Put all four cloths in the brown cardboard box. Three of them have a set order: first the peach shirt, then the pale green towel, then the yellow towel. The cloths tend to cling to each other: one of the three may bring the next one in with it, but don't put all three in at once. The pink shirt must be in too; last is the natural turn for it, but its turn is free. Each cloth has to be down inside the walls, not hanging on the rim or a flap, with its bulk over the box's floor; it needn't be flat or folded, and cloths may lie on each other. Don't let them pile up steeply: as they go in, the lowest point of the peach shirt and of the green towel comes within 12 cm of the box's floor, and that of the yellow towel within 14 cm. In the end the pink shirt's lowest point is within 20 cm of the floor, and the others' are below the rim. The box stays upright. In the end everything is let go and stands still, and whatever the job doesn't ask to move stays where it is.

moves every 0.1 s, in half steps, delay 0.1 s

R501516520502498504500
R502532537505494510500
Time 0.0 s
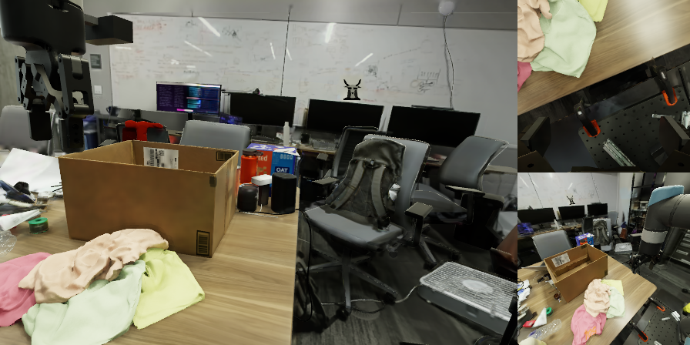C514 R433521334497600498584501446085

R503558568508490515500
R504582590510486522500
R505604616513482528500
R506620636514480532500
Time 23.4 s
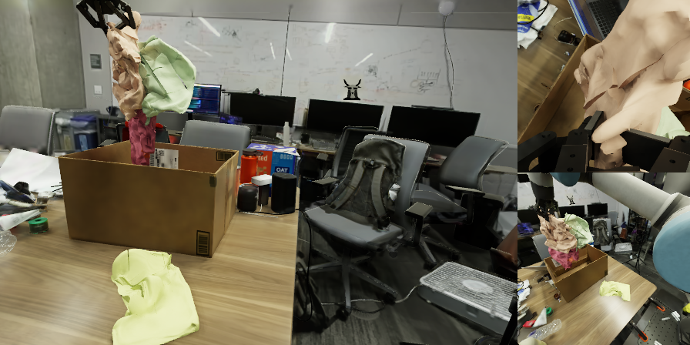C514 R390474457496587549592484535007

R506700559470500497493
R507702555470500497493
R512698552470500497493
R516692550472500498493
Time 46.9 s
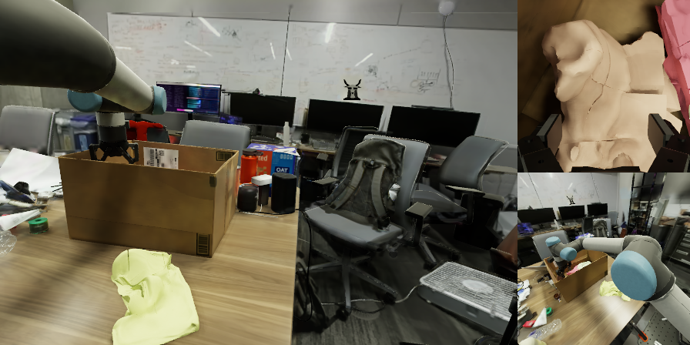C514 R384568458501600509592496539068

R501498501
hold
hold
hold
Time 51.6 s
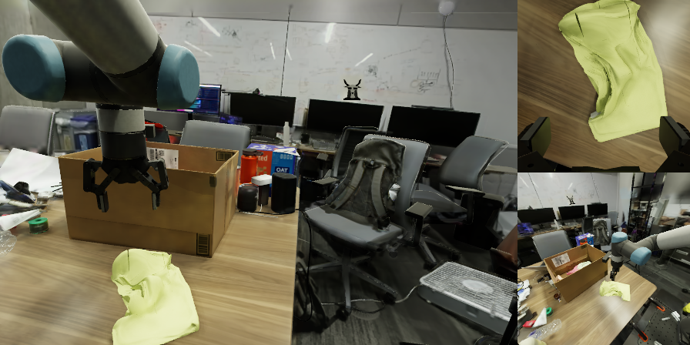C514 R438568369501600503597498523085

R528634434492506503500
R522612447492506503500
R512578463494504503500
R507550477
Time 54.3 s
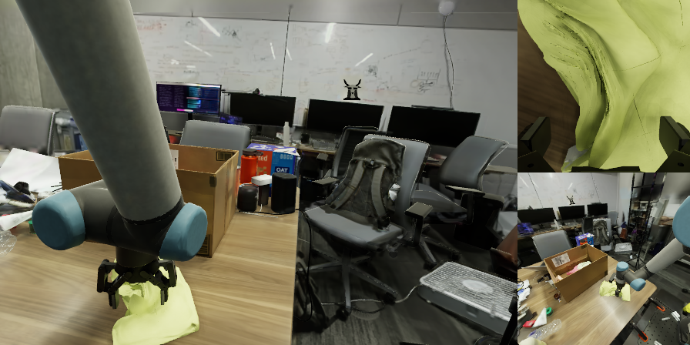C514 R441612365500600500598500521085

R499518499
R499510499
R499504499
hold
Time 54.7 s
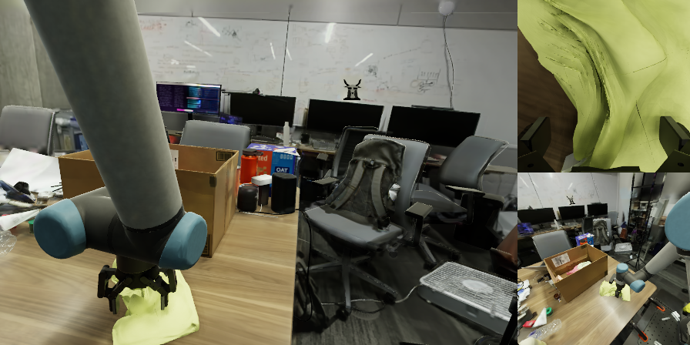C514 R441613365500600500598500521085

hold
R500502500
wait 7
R499510501
R499512501
R499512501500500500460
R500508500500500500460
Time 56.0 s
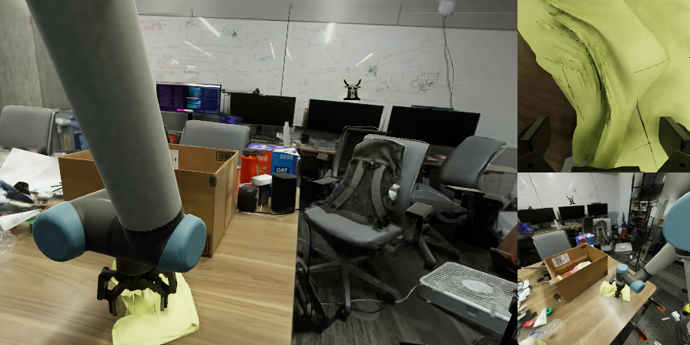C514 R441615365500600500598500521085

R500504500500500500460
hold
R500500500500500500460
R500500500500500500460
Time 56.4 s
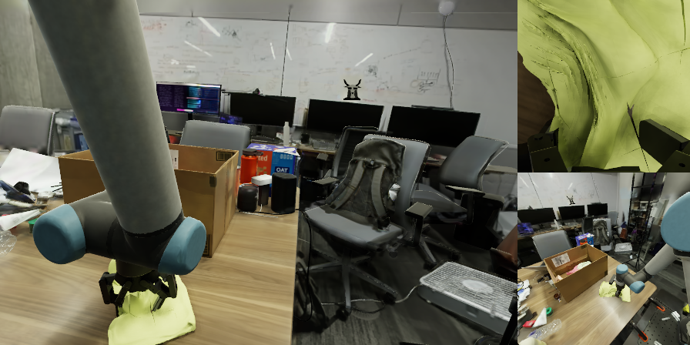C514 R441615365500600500598500521052

R500500500
R500500500500500500504
R500492497500500500507
R498486493500500500510
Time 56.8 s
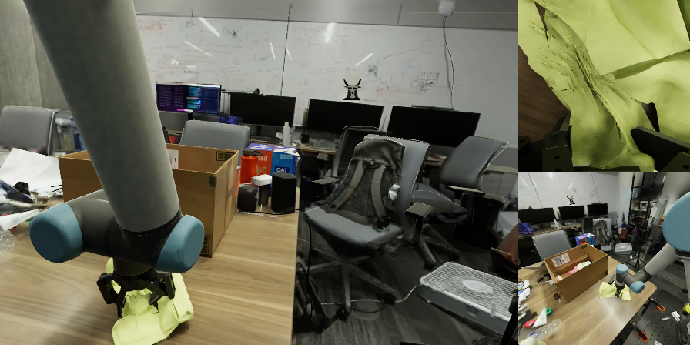C514 R440614365499600500598501522041

R498486493500500500511
R498486493500500500511
R500488494
R500490497
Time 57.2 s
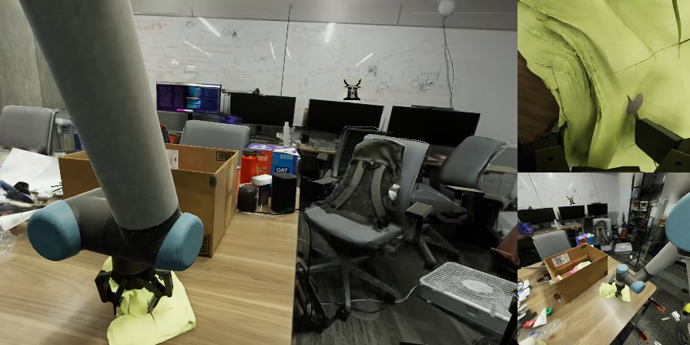C514 R440613364499600500598501522052

R500492497
R500494497
R500494500
R500496500
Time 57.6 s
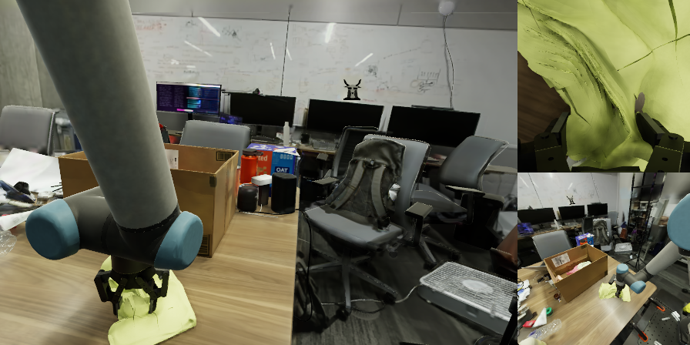C514 R440613364499600500598501522052

hold
hold
hold
hold
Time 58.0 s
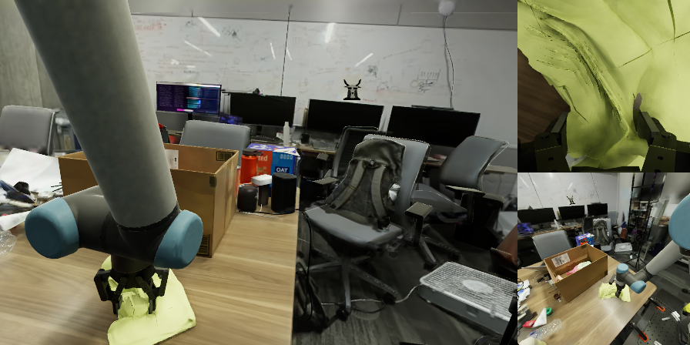C514 R440612364499600500598501522052

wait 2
R500500500500500500494
R500500500500500500494
R500500500500500500488
R500500500500500500488
R500500500500500500486
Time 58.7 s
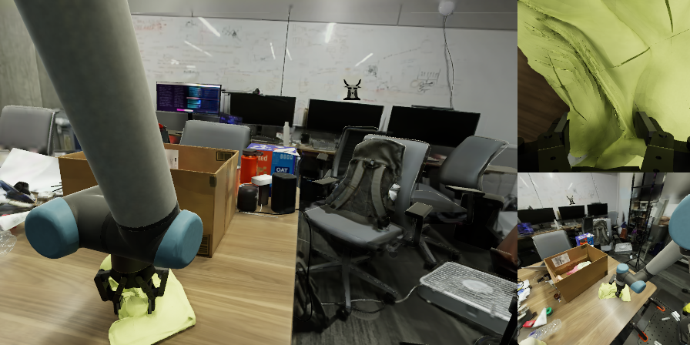C514 R440612364499600500598501522046

R500500500500500500488
R500500500500500500490
R500500500500500500491
R500500500500500500491
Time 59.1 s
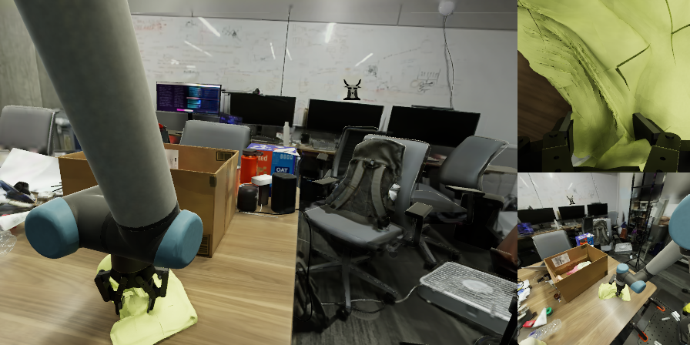C514 R440612364499600500598501522043

R500500500500500500491
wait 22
R500498500
hold
hold
hold
hold
hold
hold
hold
hold
hold
hold
hold
hold
hold
hold
hold
hold
hold
hold
hold
hold
R501488501
R501474501
R504454504
R505436507500500500460
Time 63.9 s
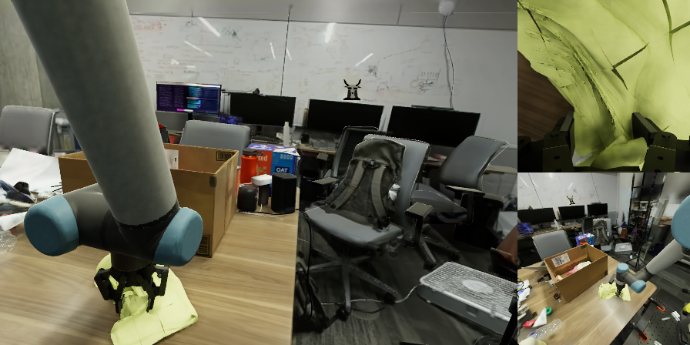C514 R440609364499600500598501522037

R506410508499500499461
R508386510499500499466
R508362512499502499466
R508342512500502500470
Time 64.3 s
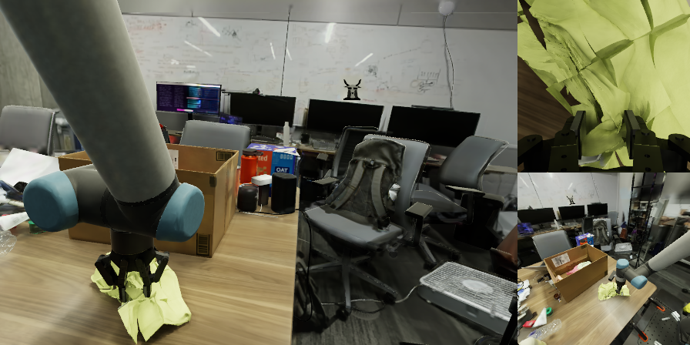C514 R440597365500600499598501522030

R506330511501502499470
R506322511501500499470
R505322510
R503326511
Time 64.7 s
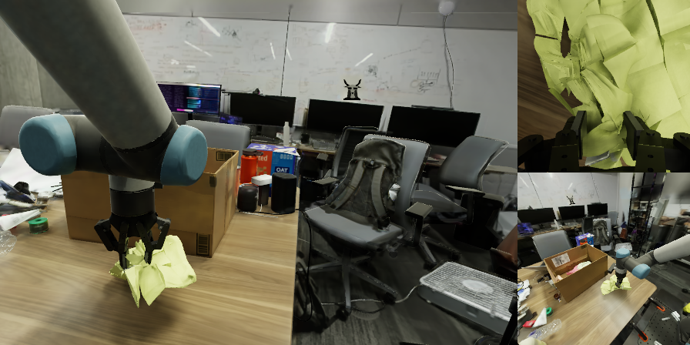C514 R441579366500600499598500521029

R502344510
R502362507
R500400506
R502434504
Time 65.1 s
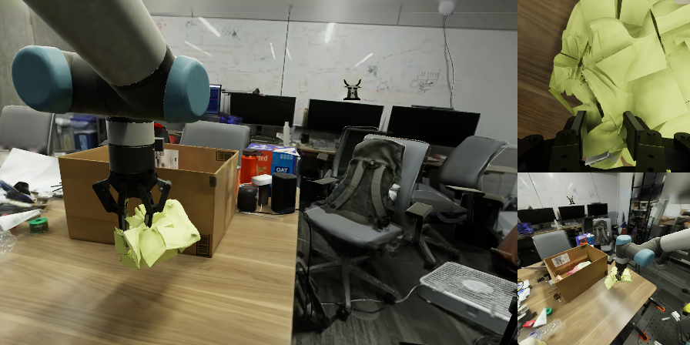C514 R441560367500600500598500521029

R502462504
R500480503
R500490503
R500494503
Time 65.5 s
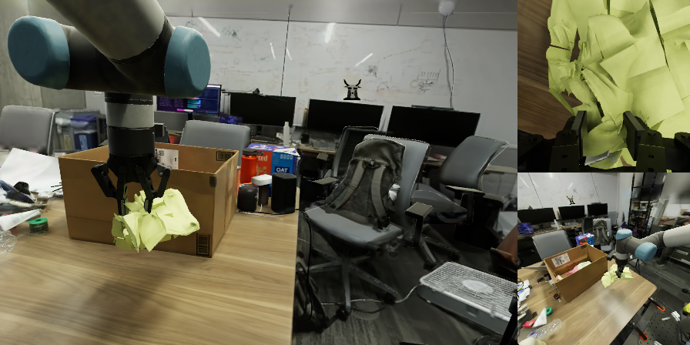C514 R441557367500600500598500521029

R500496503
hold
hold
hold
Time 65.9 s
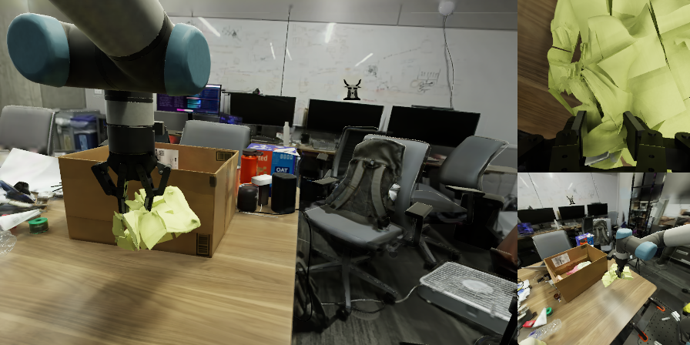C514 R441557367500600500598500522028

hold
hold
hold
hold
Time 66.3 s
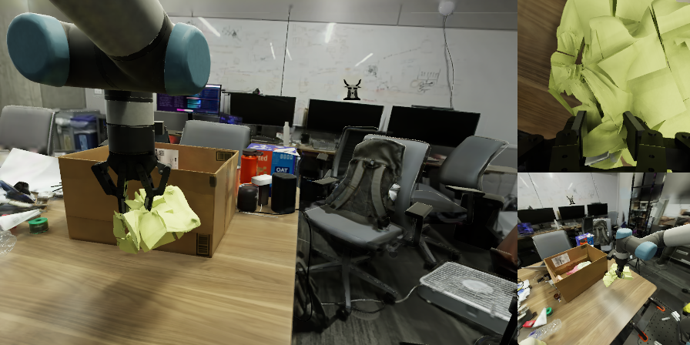C514 R441556368500600500598500522028

hold
hold
hold
hold
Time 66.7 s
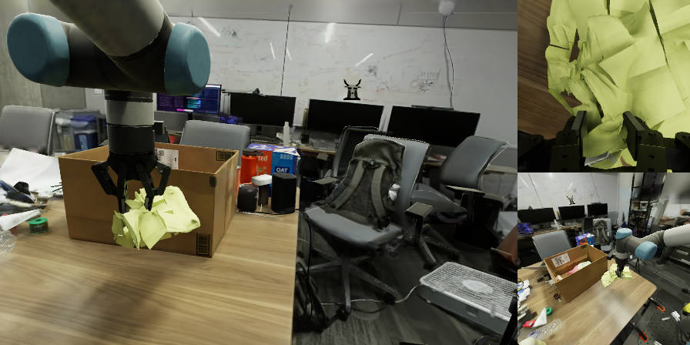C514 R441556368500600500598500522028

hold
hold
hold
hold
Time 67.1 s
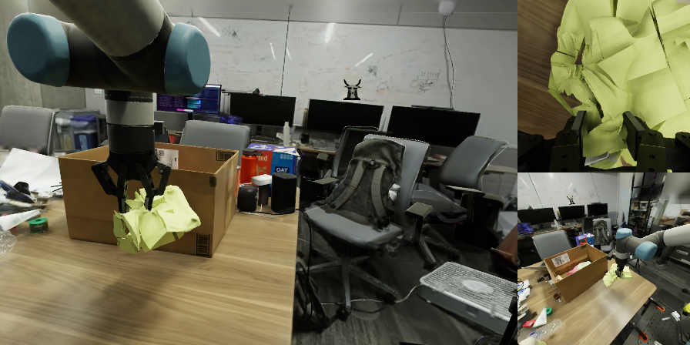C514 R441556368500600500598500522028

hold
hold
hold
hold
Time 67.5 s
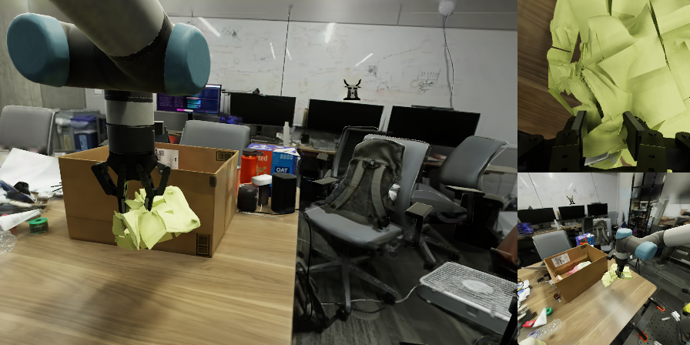C514 R441557368500600500598500522028

hold
hold
hold
hold
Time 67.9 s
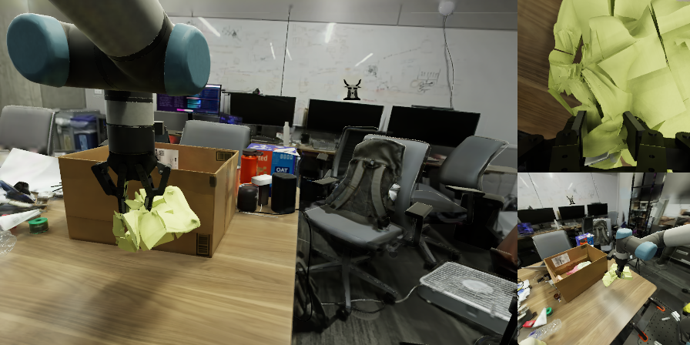C514 R441557368500600500598500522028

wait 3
R494474503501502501490
R489448506503504503490
R481404509506508503490
R474366514510510504490
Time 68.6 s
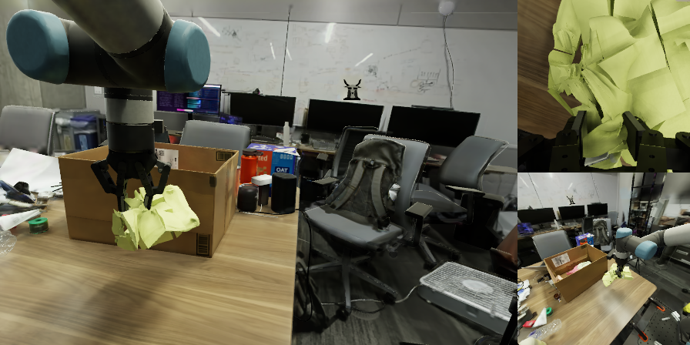C514 R440554368500600500598500520028

R463334523513514504490
R456312530516516504490
R447308552517518505490
R440308572517518505490
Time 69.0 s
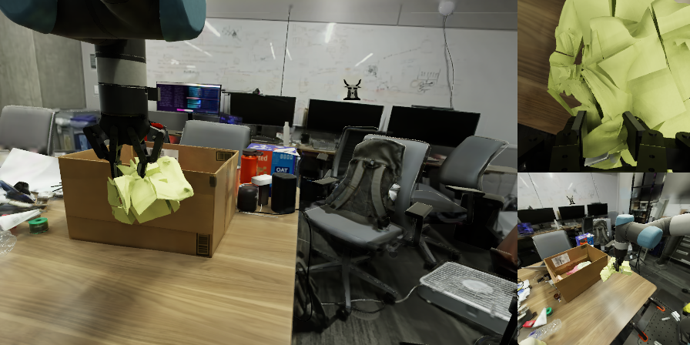C514 R436535371498600505599501515028

R433330604517518505490
R425350629517518505490
R422388656517516505490
R420420676514516505490
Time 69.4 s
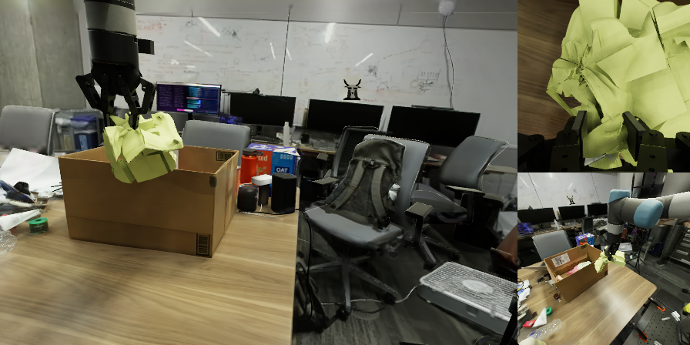C514 R427514386497599513600502506028

R421450691514514505490
R421470699513514504490
R422484702513512504490
R423492703513512504490
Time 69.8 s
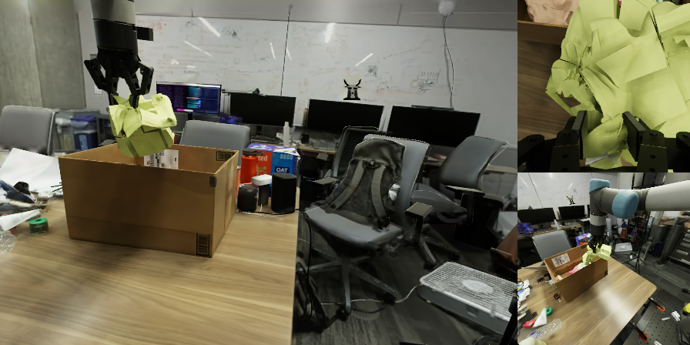C514 R418510409496598518600504501028

R424496705513512504490
R424496705513512504490
R423498706511512502490
R424498705511512502490
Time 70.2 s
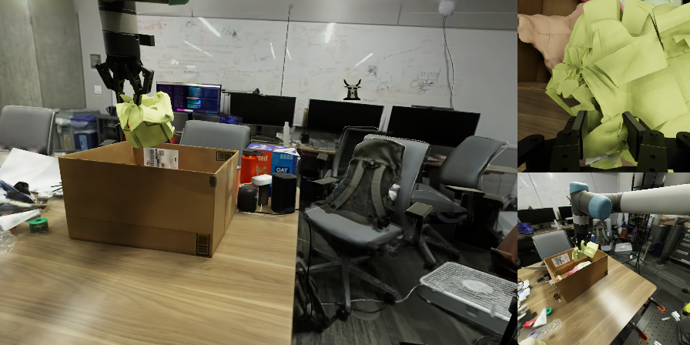C514 R410509431496597523600505496028

R426520700509512502490
R427540693509512502490
R439588659500510503490
R449628627494508500490
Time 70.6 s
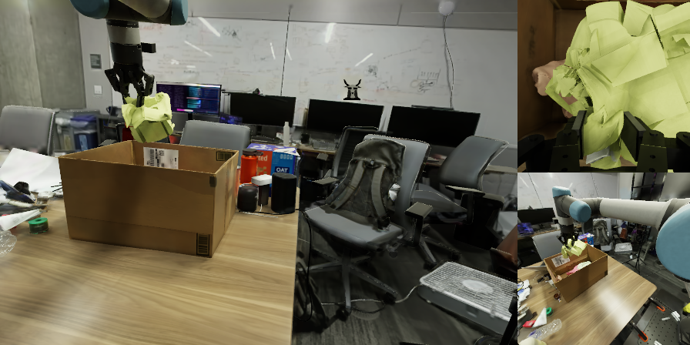C514 R401514457496596526599506491028

R463662588487504499490
R472684561483502498490
R479688541481500497490
R483684531481500497490
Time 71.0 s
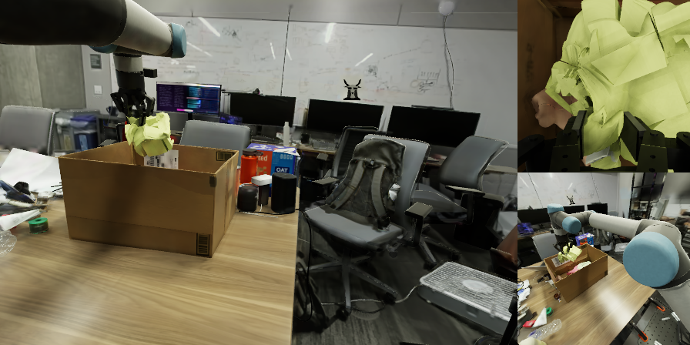C514 R397535465497598520599505489028

R487670523483500498490
R488658522484500499490
R489642517486500498490
R491630516487500499490
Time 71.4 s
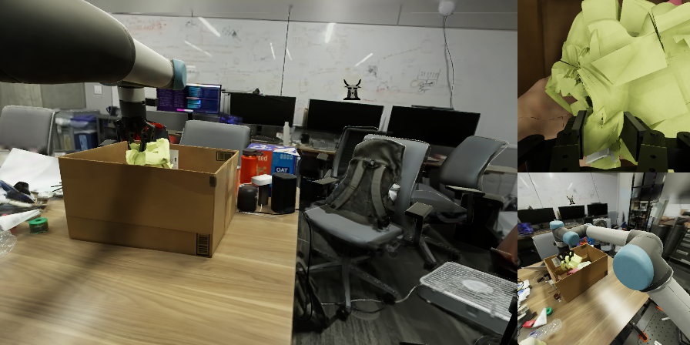C514 R396554468498599513599504489028

R491616516489500498490
R492606515490500499490
R492594512491500498490
R493586510491500498490
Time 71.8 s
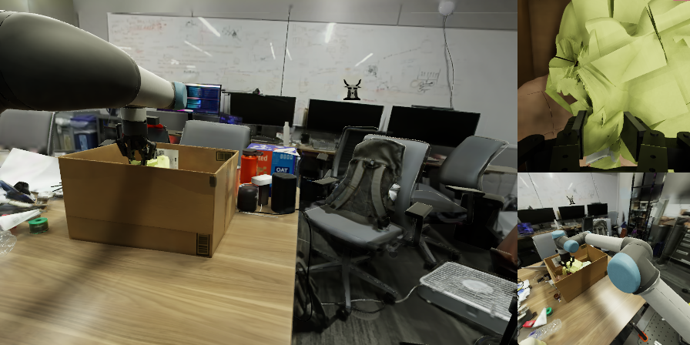C514 R395566469498600509599503489028

R493578510493500499490
R495570509493500499490
R496552507
R496534504
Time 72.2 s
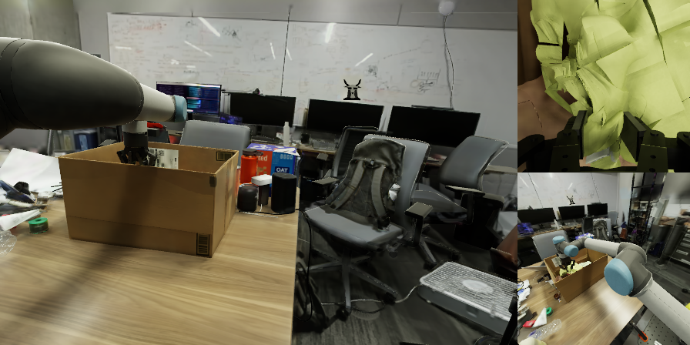C514 R395576471499600505599502489028

R497518503
R499508501
R499504501
hold
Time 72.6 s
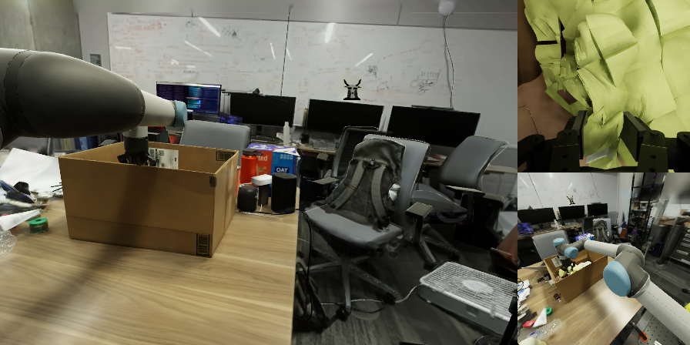C514 R395578471499600505599502489028

hold
hold
hold
hold
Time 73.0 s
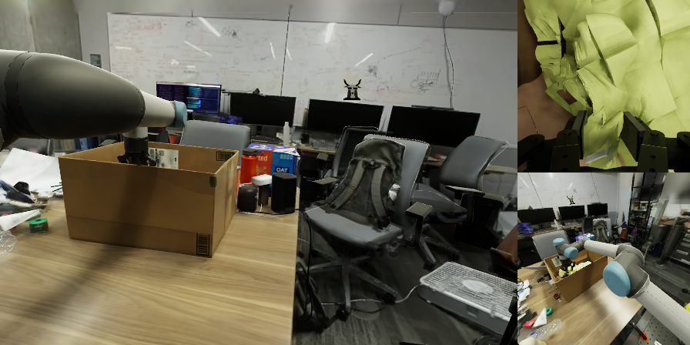C514 R394578471499600505599502489028

hold
R500498500500500500540
R500498500500500500540
R500498500500500500540
R500500500500500500540
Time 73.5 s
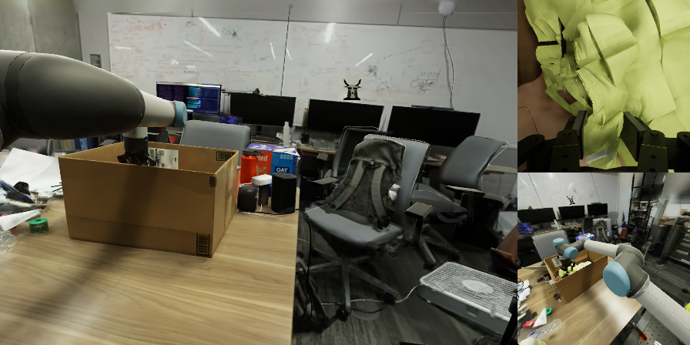C514 R394578471499600505599502489032

R500500500500500500536
R500500500500500500521
R500500500500500500505
hold
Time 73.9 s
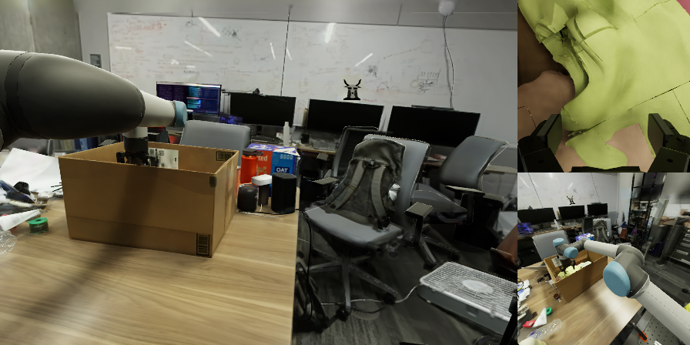C514 R394578471499600505599502489067

hold
hold
hold
hold
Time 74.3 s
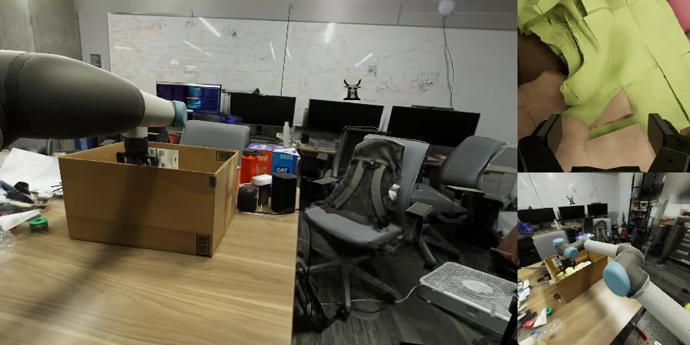C514 R394578471499600505599502489067

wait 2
R500478500
R500456500
R500418497
R501386496
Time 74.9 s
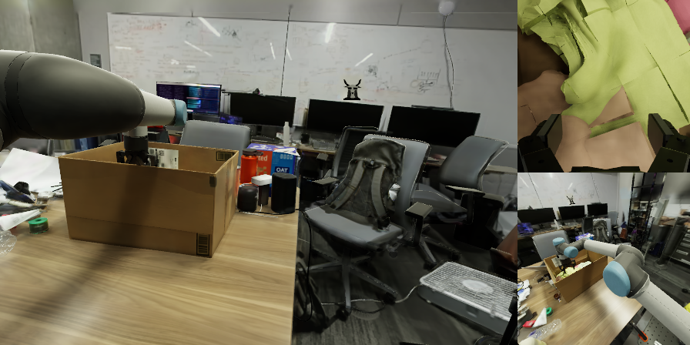C514 R394575471499600504599501489067

R505350483
R509322473
R518306454508500500500
R524300438515500498500
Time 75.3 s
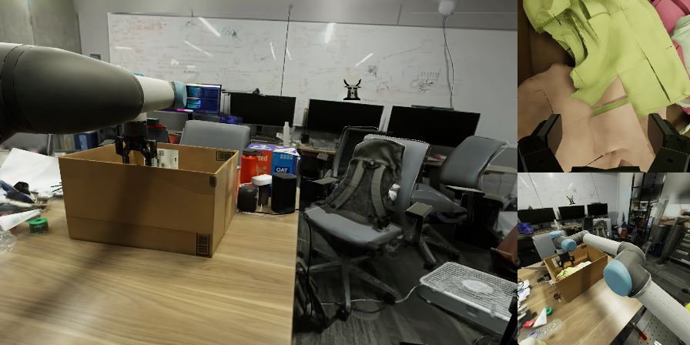C514 R395559469499600504599501489067

R532308421522500496507
R538318408527500495507
R540346406527500495509
R538368408525500496509
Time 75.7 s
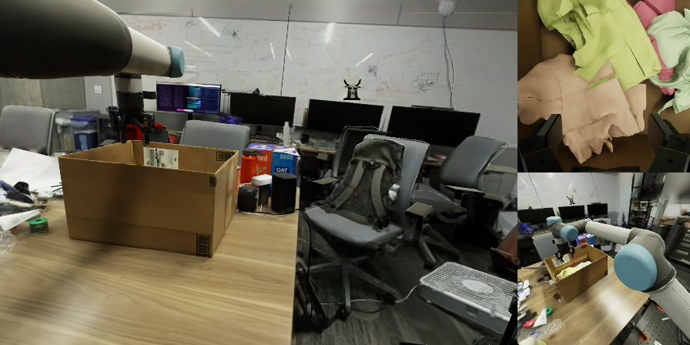C514 R398535458501599514599501489073

R531406431518500498500
R522438452513500498500
R516462471507502498500
R511478485
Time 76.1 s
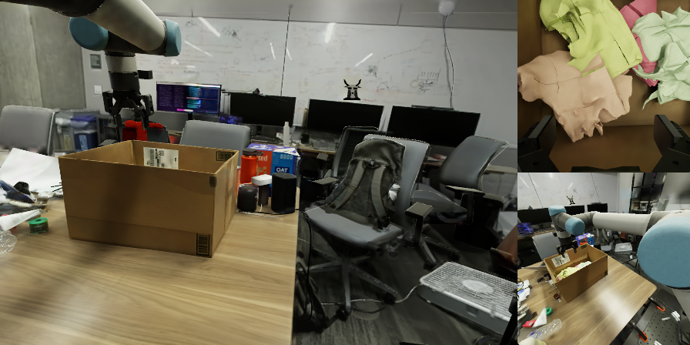C514 R401527452502598519599500489076

R508486494
R507488498
R506490500
R504494498
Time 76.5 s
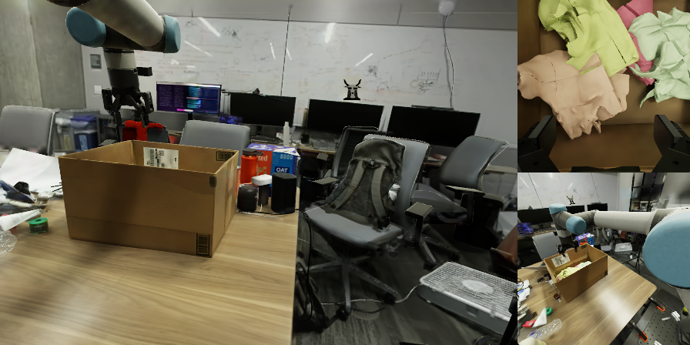C514 R401526451502598520599500489076

R503496500
hold
hold
hold
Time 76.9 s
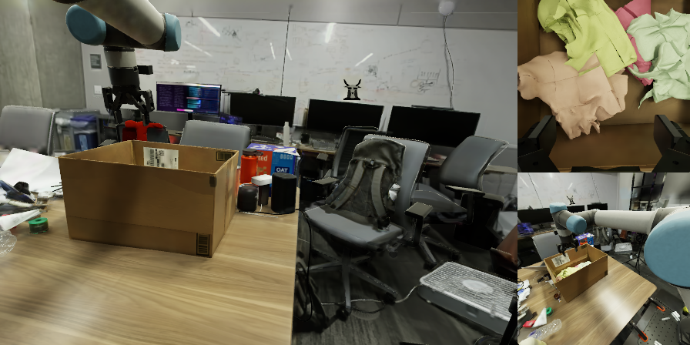C514 R402525451502598521599500488076

hold
hold
hold
hold
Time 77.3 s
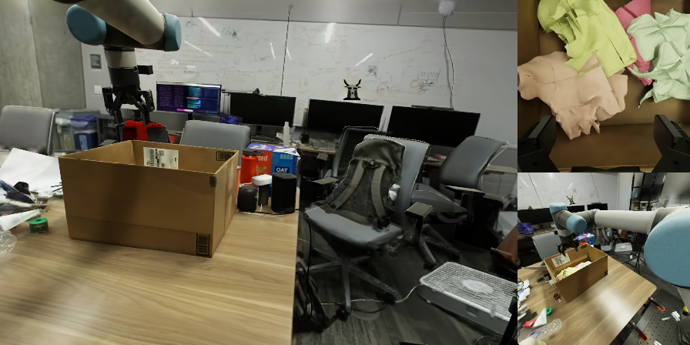C514 R402525451502598521599500488076

hold
hold
R497504500
R497504500
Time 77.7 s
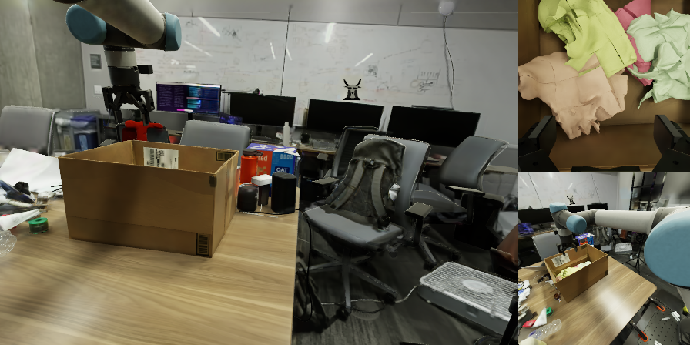C514 R402525451502598521599500488076

R500504500
R500504500
hold
hold
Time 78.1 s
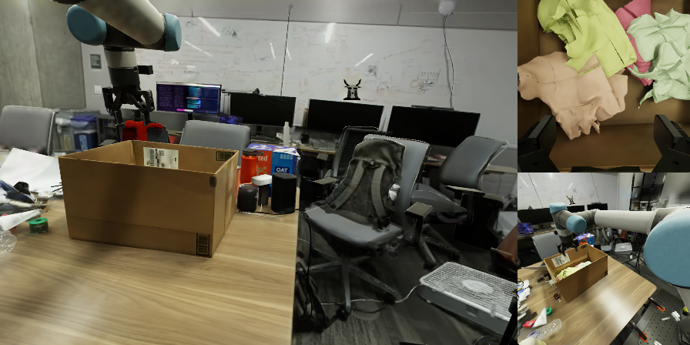C514 R402525451502598521599500488076

hold
hold
hold
hold
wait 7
done
